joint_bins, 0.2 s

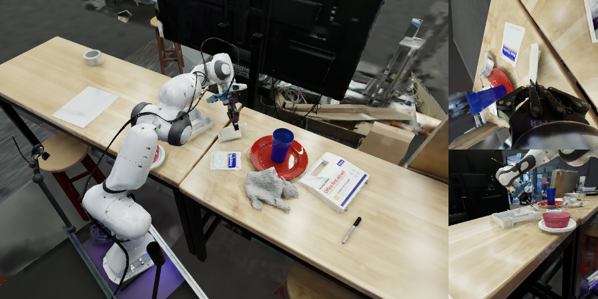R joints 16 45 7 -61 -33 75 45, 640 81 44, -27 -61 -74, 29 68 -67, 5. Camera -23 -547 959, 44 47 -76, 73 -68 0

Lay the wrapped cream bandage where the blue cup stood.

127 128 130 127 127 128 128 1
